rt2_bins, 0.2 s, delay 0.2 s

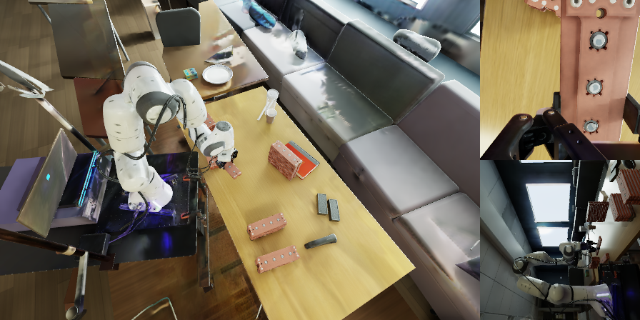R 375 166 107, 0 1 -100, 82 57 1, 61. Camera 379 -481 1173, 6 53 -84, 100 -10 1

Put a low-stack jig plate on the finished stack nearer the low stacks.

0 139 109 131 128 128 149 197
